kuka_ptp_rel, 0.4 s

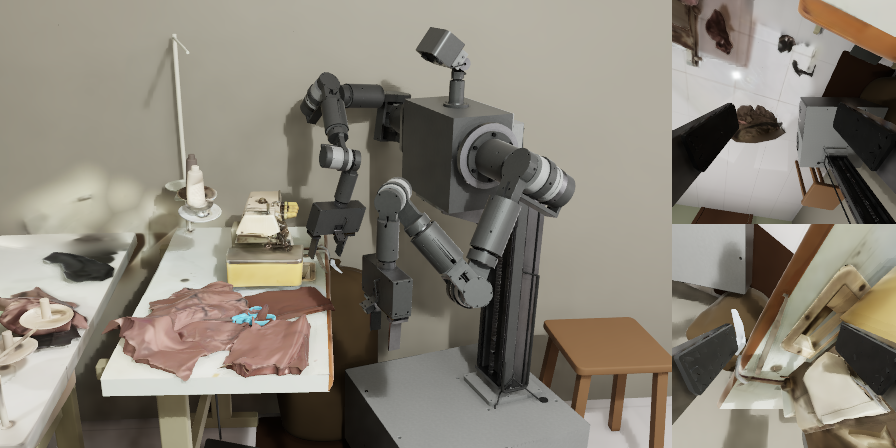R joints 6 104 138 76 -84 62 -14, 321 -141 57, 20 -23 -95, 96 25 14, 86. L joints -121 -77 112 -115 -32 135 -39, 379 415 87, 1 1 -100, 2 -100 -1, 86. Camera 950 1679 845, -32 -88 -34, -94 34 0

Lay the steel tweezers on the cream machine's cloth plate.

R: PTP_REL {A1 -9.64, A2 -1.52, A3 6.92, A4 -7.28, A5 -3.74, A6 14.63, A7 8.87}
